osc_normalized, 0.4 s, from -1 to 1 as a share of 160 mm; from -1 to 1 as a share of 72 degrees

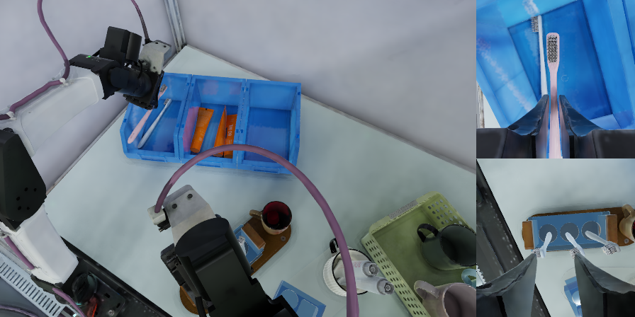R 182 58 270, 24 62 -75, 92 -38 -2, 38. L 452 426 126, 55 11 -83, 10 -99 -7, 9. Camera 149 -28 770, 38 24 -89, 52 -86 -2

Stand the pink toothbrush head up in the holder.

[0.252, 0.029, 0.073, 0.124, 0.032, -0.071, -0.45, -0.237, -0.415, 0.230, 0.010, -0.188, -0.204, 1.00]
